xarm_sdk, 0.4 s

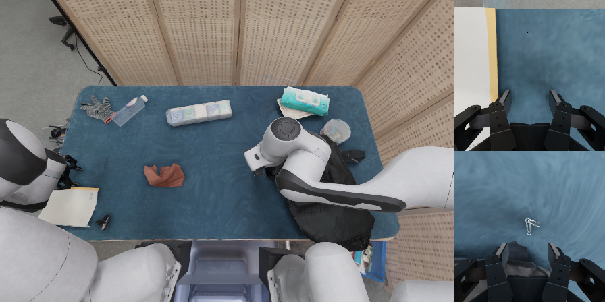R 376 -127 81, 0 -1 -100, 88 47 0, 52. L 297 640 20, 6 1 -100, 100 6 6, 50. Camera 134 2 851, 36 2 -93, 8 -100 0
right.set_servo_cartesian([376.3, -127.3, 81.1, -179.8, 0.3, 117.8])
right.set_gripper_position(521)
left.set_servo_cartesian([297.1, 639.6, 20.4, 176.6, -0.3, 93.7])
left.set_gripper_position(500)

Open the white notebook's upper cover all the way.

right.set_servo_cartesian([376.1, -127.3, 81.0, -179.8, 0.3, 117.8])
right.set_gripper_position(523)
left.set_servo_cartesian([278.4, 644.0, 21.6, 176.5, -0.2, 93.7])
left.set_gripper_position(502)
